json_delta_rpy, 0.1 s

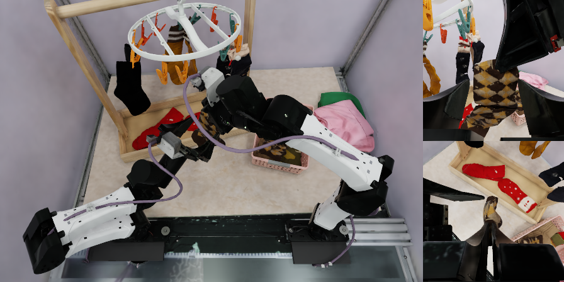R 238 41 368, 58 59 -56, 74 -67 5, 6. L 224 66 343, 69 -60 39, -66 -75 0, 84. Camera -158 16 955, 48 4 -88, 0 -100 -4

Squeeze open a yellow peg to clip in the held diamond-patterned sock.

{"right": {"position": {"x": 0.8, "y": -0.3, "z": 0.0}, "rotation": {"roll": -0.2, "pitch": 0.0, "yaw": -0.1}, "grip": 0.00}, "left": {"position": {"x": 0.4, "y": -0.8, "z": -0.5}, "rotation": {"roll": -0.4, "pitch": -0.4, "yaw": 0.1}, "grip": 0.98}}
